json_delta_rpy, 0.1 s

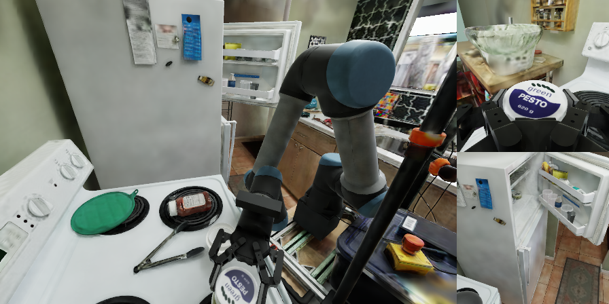R -127 585 175, -55 81 -23, 83 56 0, 71. Camera -249 710 531, 72 -54 -45, -57 -82 6

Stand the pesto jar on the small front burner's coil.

{"arm": {"position": {"x": 0.1, "y": 0.4, "z": -1.2}, "grip": 0.37}}
